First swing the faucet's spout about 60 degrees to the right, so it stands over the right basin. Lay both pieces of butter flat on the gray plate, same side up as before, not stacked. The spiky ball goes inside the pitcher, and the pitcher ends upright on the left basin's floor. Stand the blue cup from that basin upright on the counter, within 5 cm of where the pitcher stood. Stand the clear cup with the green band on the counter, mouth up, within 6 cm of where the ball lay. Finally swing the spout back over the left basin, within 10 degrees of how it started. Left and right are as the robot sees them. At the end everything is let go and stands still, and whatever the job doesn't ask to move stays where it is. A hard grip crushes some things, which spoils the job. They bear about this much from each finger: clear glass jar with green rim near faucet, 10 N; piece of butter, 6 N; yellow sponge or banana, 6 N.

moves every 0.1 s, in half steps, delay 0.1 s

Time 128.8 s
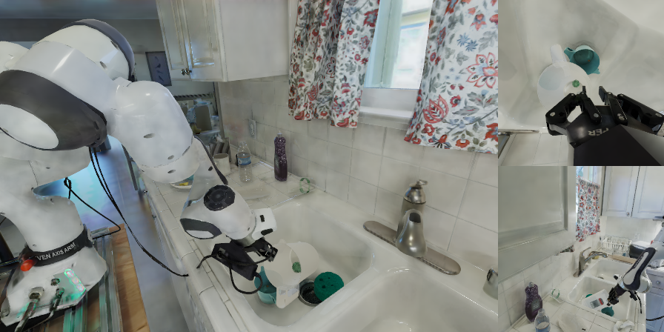C523 R503647405529587539422497563036e439503343

R516524505
R514520503
R512516501
R510514499
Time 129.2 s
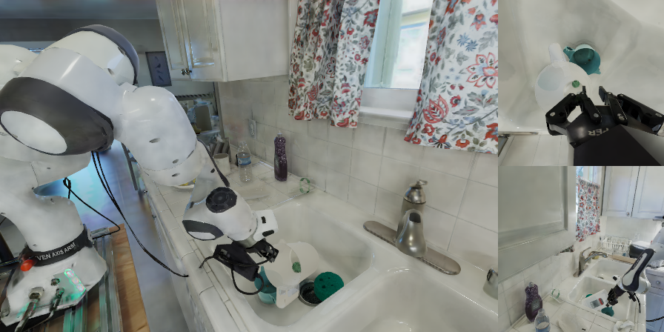C523 R504649406529587540422497563036e441505343

R510514499
R508512501
R506510500
R502506500
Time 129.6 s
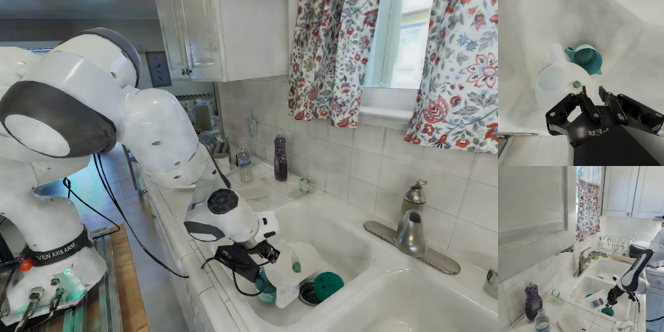C523 R505650406529587539422497563036e441506343

hold
hold
hold
hold
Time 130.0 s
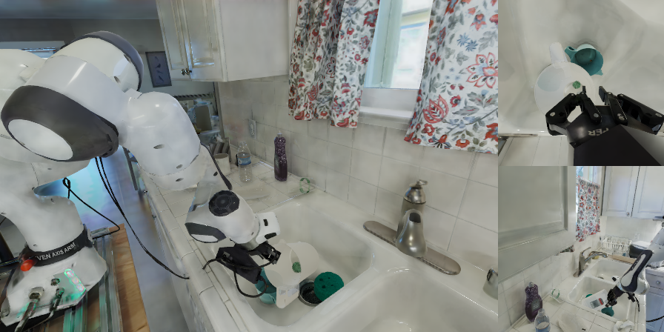C523 R505651406529587540422497562036e442507343

hold
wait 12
R498496502500500498464
R498496502500500498464
R498498502500500498467
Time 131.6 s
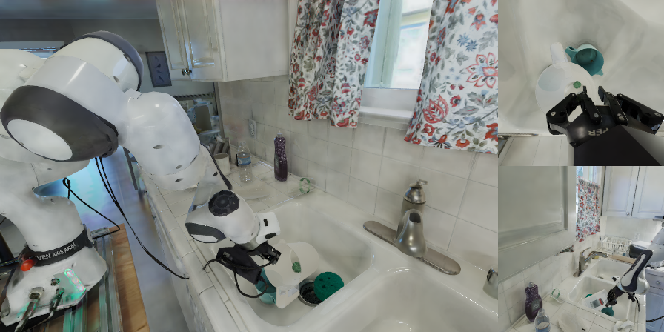C523 R506650406529587539422498563023e442507343

R496498502500500500478
R498500502500500500488
R500498500500500500495
hold
